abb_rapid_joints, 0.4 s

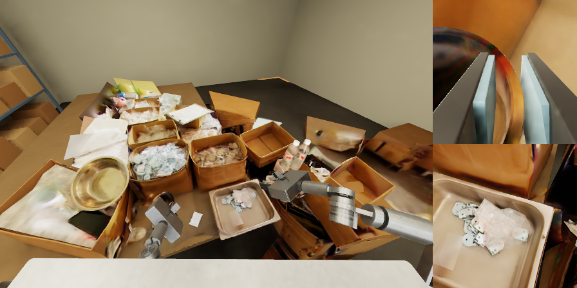R joints 135 -53 16 110 21 -51 -136, 474 -236 284, 60 45 -66, 59 -81 0, 82. L joints -83 -87 163 -102 57 86 -22, 400 215 188, 78 9 -62, -44 -62 -65, 13. Torso joints 94. Base. Camera 72 -1 855, 76 1 -65, 1 -100 -1
T_ROB_R: MoveAbsJ [135.1,-53.5,15.6,110.4,21.4,-50.6,-135.8], vmax, fine, tool0;
T_ROB_R: g_MoveTo 81.8;
T_ROB_L: MoveAbsJ [-82.8,-87.4,162.9,-102.1,56.8,86.0,-21.5], vmax, fine, tool0;
T_ROB_L: g_MoveTo 12.5;
Set_torso [93.9];
Set_base [0.0,0.0,0.0];

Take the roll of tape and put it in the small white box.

T_ROB_R: MoveAbsJ [133.5,-56.2,9.5,109.2,19.3,-34.3,-147.0], vmax, fine, tool0;
T_ROB_L: MoveAbsJ [-85.3,-85.1,165.6,-103.1,54.0,75.2,14.8], vmax, fine, tool0;
T_ROB_L: g_MoveTo 0.0;
Set_base [-0.1,0.1,0.0];
